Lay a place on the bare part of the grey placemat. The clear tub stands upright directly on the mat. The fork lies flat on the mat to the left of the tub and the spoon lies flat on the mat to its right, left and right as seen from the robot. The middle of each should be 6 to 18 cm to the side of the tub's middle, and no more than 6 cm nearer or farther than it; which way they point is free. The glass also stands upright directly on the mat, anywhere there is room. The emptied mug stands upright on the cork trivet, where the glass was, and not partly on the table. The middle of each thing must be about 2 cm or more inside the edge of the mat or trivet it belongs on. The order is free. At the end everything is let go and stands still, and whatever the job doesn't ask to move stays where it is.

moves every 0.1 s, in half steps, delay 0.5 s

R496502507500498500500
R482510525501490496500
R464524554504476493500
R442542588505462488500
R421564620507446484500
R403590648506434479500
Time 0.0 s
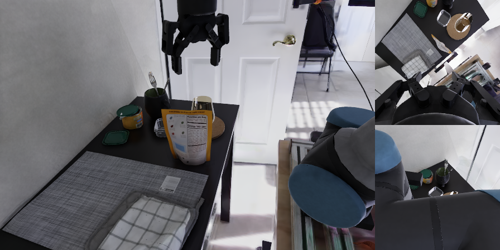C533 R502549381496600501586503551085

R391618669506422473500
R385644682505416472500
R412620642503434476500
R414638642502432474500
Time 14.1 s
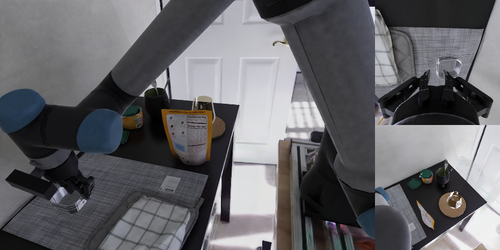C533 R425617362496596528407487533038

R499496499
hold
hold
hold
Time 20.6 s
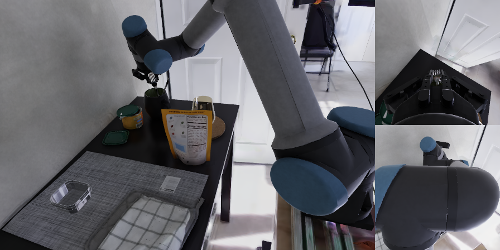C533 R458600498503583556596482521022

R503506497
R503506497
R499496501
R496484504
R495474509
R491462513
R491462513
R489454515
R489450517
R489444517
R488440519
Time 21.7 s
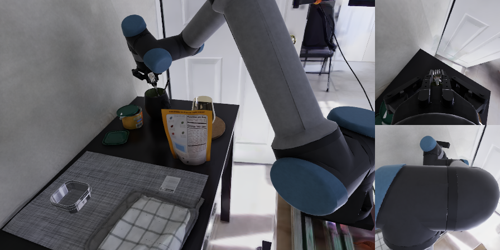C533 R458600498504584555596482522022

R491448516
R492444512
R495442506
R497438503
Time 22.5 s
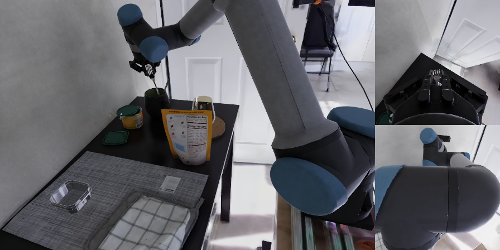C533 R456592501504584554596481522022

R500432497
R500432497
R500432497
R500432497
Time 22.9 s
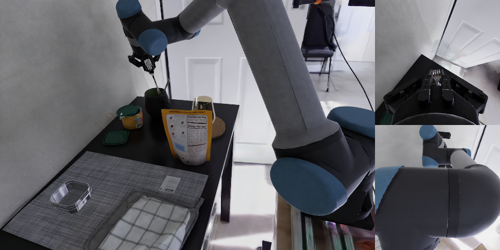C533 R456586501504584554596481522022

R500430497
R500430497
R500430497
R500430497
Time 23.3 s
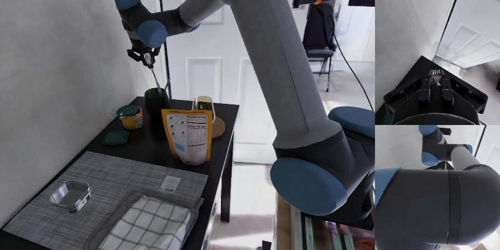C533 R457580501504584554596481522022

R500432497
R499444499
R499456499
R499466499
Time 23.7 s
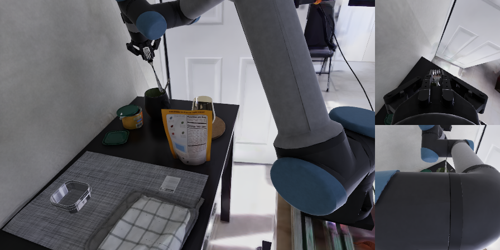C533 R457575500504584554596481522022

R499474499
R499478499
R497480500
R497482500
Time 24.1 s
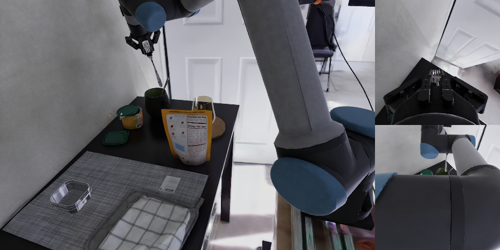C533 R457569500504584554596481522022

R497486500
R499490499
R499496499
hold
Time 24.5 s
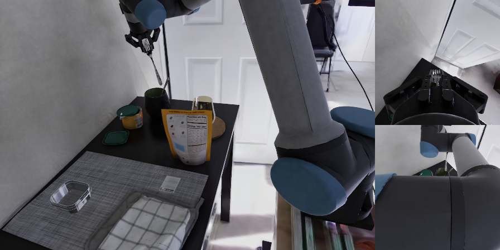C533 R457568500504584554596481522022

hold
R500504500
R501504501
R501504501
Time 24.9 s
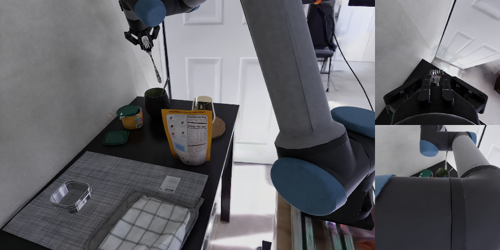C533 R457566500503583555596482522022

R501504501
R501504501
R501504501
R501504501
R500504500
R496508496500496497490
R488510489498490496490
R479514478498484493490
R471518467497476489490
R460522458497468486490
R451528447498460482490
R443532436498454479490
R437536424498446476490
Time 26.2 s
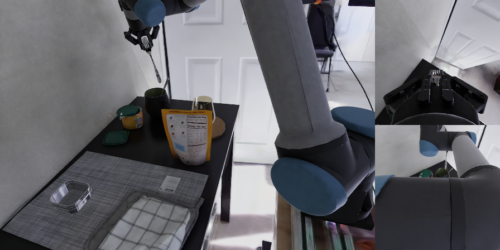C533 R456566499503583555595481524022

R431540416498440473490
R426544406498434470490
R421546397497428468490
R420550387497422468490
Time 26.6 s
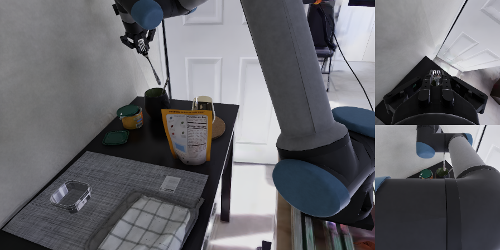C533 R452568494501584554590475537022

R418552377497416465490
R418554368499412463490
R419556361500408462490
R420558354503404462490
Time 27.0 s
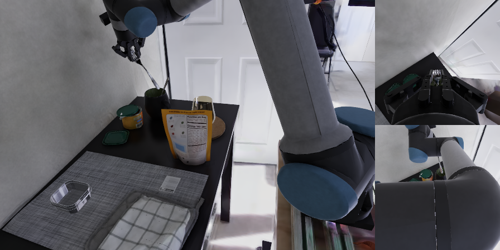C533 R444573485497585553574466558022

R421560347504402460490
R425560340506398459490
R428562334506396459490
R433562328508394459490
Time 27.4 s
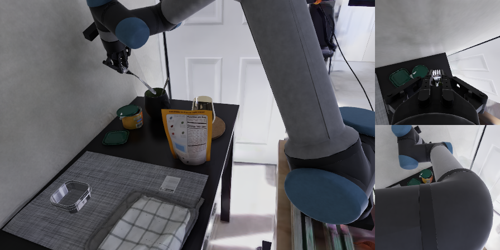C533 R434579470492586551544458579022

R439562325508392459490
R446562321510390460490
R451562318511388461490
R458562316511388461490
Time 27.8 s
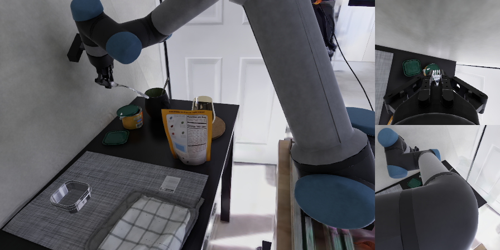C533 R425586452486587547501452588022

R464562316513388463490
R469560316514388464490
R477558317516388465490
R482556319517390467490
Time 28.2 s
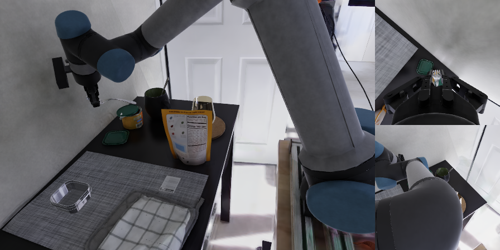C533 R417593431481588543455453576022

R491556322519390468490
R495554326517394470490
R503552330519396471490
R507550337517398473490
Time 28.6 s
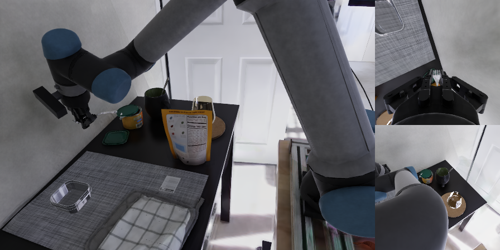C533 R413600410476589537419460543022

R511548341518402475490
R515544349518406478490
R519542356518410478490
R522540365518416481490
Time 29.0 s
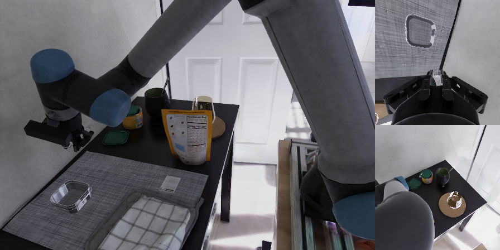C533 R411606389472590532405470500022

R524536375516420482490
R526534384515426484490
R525530394514432485490
R524528404512438487490
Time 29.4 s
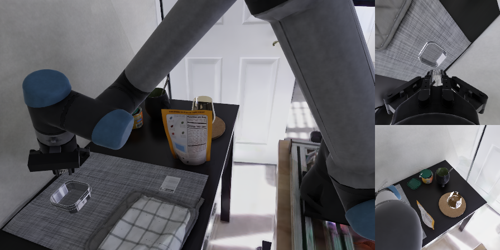C533 R413612370469591527410482460022

R523524417510446490490
R521522427508452491490
R518518440508460494490
R515516451507468496490
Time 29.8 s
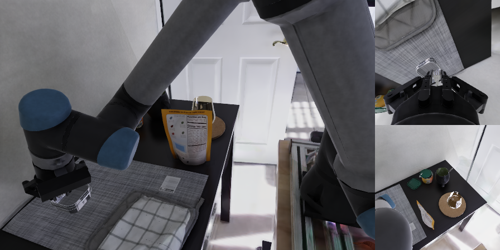C533 R415616356468592523427492432022

R511512464506478497490
R508508477503486497490
R505506486501492499490
R503504491
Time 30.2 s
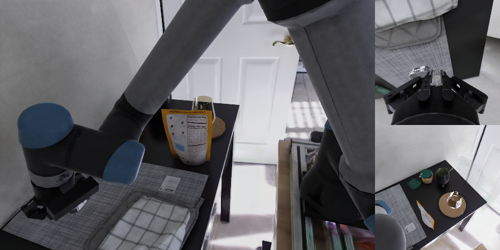C533 R418618346467592520444498417022

R503502494
R503502494
R501502496
hold
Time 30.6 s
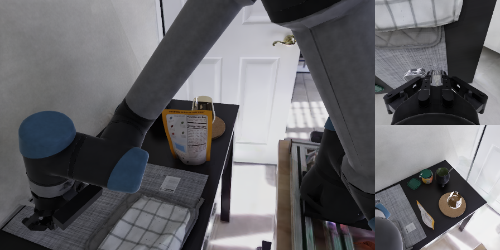C533 R419619343467592519451500413022

hold
hold
hold
hold
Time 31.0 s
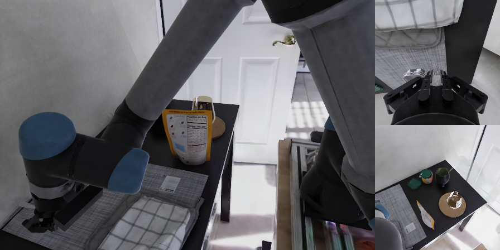C533 R419620342467593518452500412022

R500512500
R500524500
R500534500
R500542500
R501546501
R501542501
R501534501
R500526500
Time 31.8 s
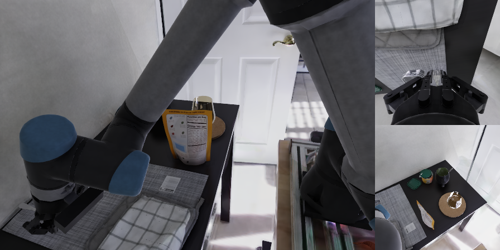C533 R419622342467593518452500412022

R499520501
R499518501
R499512501500500500514
R499508501500500500511
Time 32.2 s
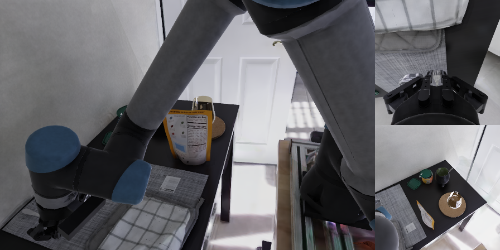C533 R419627342467593518452500412022

R499504501500500500511
R499502501500500500511
R499500501500500500508
hold
